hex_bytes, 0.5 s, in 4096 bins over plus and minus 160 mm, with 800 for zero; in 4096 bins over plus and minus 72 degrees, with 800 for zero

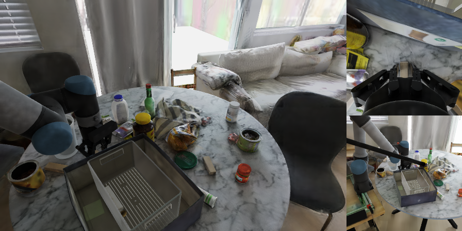R -264 531 508, 0 100 0, -58 0 -82, 36. Camera 557, 1 57 82, 100 -2 0

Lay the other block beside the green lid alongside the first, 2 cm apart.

7FD7FA6F28007FF80592E
